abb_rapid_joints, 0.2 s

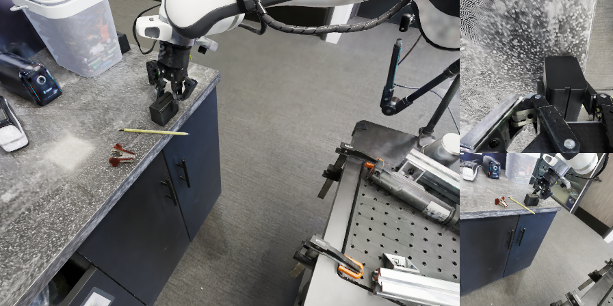R joints -25 77 41 -48 -24 122 -94, 816 -24 43, 12 31 -94, -99 1 -12, 39. Camera 400 382 535, 30 -54 -79, -87 -49 0
MoveAbsJ [-25.3,77.2,41.5,-47.7,-23.9,122.1,-94.3], vmax, fine, tool0;
g_MoveTo 39.4;

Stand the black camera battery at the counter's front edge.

MoveAbsJ [-25.9,76.5,41.5,-49.3,-24.0,122.7,-93.9], vmax, fine, tool0;
g_MoveTo 59.7;
